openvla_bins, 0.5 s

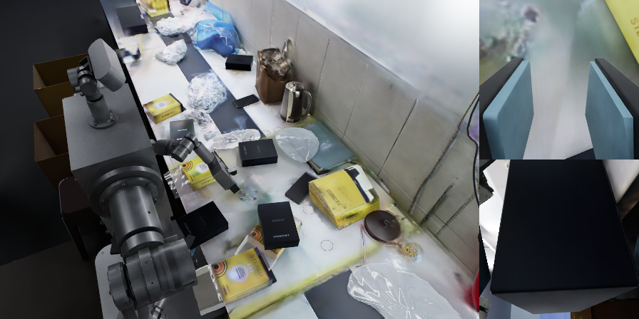R -183 322 1170, 34 -65 68, -1 72 70, 67. L -22 111 1240, 53 65 55, 30 46 -83, 25. Camera 1106, -1 -68 -74

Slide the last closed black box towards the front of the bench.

128 128 128 128 128 128 131 143 73 181 154 153 119 0
